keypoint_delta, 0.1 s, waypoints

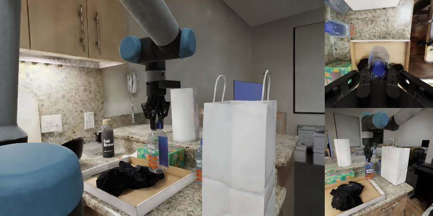R -23 106 715, 0 100 0, -65 0 -76, 29. Camera 364, 0 6 100, 100 3 0

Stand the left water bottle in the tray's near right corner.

R435516421487501486512501516
